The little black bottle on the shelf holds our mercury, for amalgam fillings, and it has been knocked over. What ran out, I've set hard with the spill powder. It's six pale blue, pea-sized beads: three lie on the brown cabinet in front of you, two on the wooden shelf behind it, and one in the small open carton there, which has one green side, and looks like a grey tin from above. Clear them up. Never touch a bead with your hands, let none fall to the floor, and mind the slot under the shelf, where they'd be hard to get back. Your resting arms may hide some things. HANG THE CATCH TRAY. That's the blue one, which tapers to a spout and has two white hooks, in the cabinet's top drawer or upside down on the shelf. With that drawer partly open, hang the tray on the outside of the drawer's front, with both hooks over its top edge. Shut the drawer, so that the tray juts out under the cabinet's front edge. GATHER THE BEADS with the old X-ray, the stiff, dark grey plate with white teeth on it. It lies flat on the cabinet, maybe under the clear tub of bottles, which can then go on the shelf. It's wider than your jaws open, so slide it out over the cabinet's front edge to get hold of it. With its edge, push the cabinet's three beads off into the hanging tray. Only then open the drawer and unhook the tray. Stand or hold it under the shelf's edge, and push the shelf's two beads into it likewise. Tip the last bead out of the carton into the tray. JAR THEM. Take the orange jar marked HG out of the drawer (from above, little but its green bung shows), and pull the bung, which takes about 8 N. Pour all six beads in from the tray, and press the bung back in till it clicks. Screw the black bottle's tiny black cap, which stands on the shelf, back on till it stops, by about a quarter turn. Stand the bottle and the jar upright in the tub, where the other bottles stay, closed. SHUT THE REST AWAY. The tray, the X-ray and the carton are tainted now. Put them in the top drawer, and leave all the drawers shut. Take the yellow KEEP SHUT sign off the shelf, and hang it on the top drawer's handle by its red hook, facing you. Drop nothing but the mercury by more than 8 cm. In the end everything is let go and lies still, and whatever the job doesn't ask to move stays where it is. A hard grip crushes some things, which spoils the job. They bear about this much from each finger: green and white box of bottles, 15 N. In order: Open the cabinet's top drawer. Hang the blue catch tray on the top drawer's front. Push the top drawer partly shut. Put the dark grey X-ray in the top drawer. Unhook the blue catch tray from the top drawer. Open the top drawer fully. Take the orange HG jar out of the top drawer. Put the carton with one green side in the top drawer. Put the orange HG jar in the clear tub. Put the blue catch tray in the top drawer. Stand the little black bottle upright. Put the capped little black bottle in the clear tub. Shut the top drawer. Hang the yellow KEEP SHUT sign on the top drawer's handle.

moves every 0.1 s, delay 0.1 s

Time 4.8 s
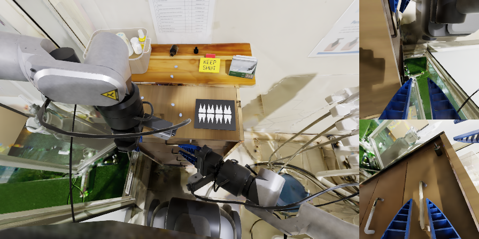C565 R482638286419528551503415553025e585584212 L451613281488597478493477403028e401519283

R496503506
R496503506 Le504490500
R497502506 Le505488500
R498501504
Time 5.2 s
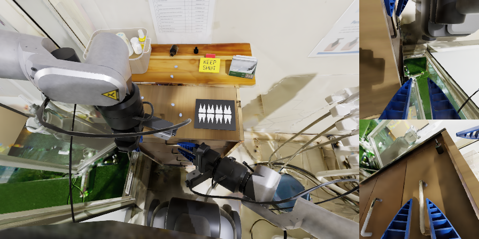C565 R481640288419529551503415553025e584585214 L451613281488597478493477403028e402518284

R499500502
hold
hold
hold
